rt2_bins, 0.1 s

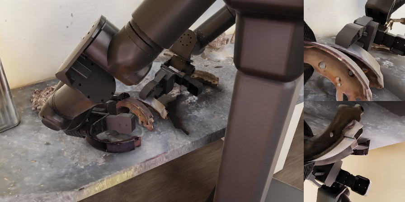R 342 42 66, 8 98 -17, -18 19 97, 34. L 382 87 67, 14 -96 -25, -18 23 -96, 35. Camera -166 719 635, 47 -68 -56, -82 -57 0

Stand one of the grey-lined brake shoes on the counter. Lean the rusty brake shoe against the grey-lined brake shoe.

0 128 128 128 128 128 128 103 127 126 128 128 128 128 101
